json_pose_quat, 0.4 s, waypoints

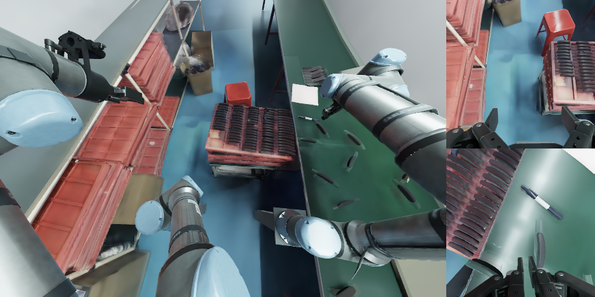R 560 -486 409, 0 0 -100, 45 -89 0, 12. L 376 372 679, 47 1 -88, 0 -100 -2, 88. Camera 76 4 1009, 39 8 -92, 9 -99 -5
{"right": {"position": [0.560, -0.486, 0.409], "rotation": [0.002, 0.973, 0.232, -0.003], "gripper": 0.012}, "left": {"position": [0.376, 0.372, 0.679], "rotation": [0.007, -0.970, 0.002, -0.244], "gripper": 0.088}}

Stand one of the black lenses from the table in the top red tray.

{"right": {"position": [0.560, -0.539, 0.366], "rotation": [0.002, 0.975, 0.222, -0.002], "gripper": 0.036}}
